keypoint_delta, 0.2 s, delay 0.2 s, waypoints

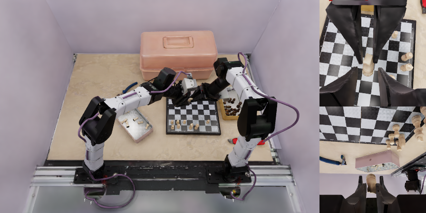R 165 799 487, -49 87 -6, 13 0 -99, 14. L 133 804 485, 86 50 12, 13 1 -99, 32. Camera 956, 0 87 49, 100 0 0

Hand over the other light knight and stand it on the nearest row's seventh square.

R500500500501499493499499509 L484484498500500493500500502
